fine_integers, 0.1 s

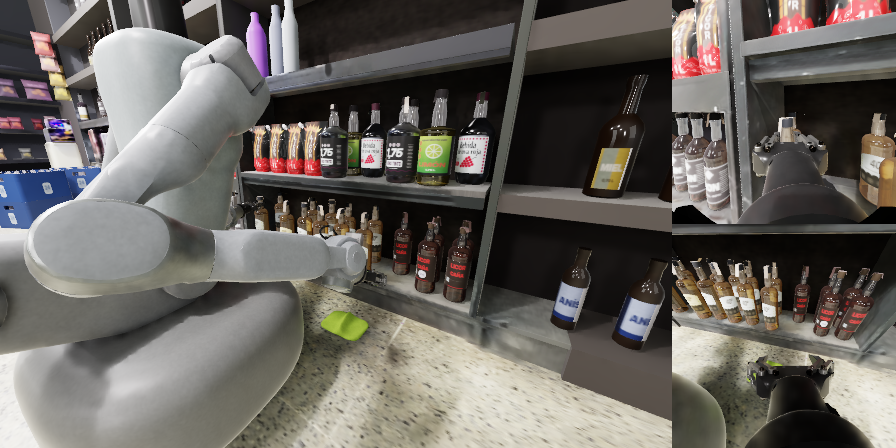R 300 -342 127, 78 20 -59, 27 -96 3, 97. L 568 432 230, 97 26 1, 26 -97 0, 29. Camera -320 -655 517, 79 54 -29, 56 -83 0
29977,-34247,12744,-26932,-3902,-13675,9660,56754,43238,23049,-20727,-2755,-20946,2893

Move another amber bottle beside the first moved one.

29977,-34246,12744,-26932,-3902,-13675,9660,56792,43140,24330,-20658,-2749,-20989,0
